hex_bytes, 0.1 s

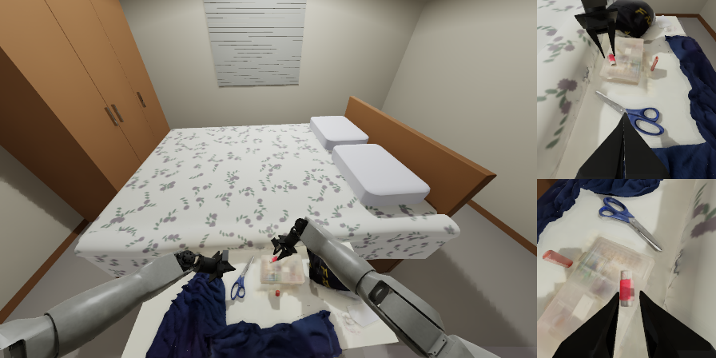R 39 830 396, -58 75 -31, -45 2 89, 30. L -159 775 312, 78 62 11, 14 1 -99, 0. Base. Camera 879, 0 64 77, 100 0 0

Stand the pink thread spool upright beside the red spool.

802801805800800800C2B800800800800800800FFF800800800
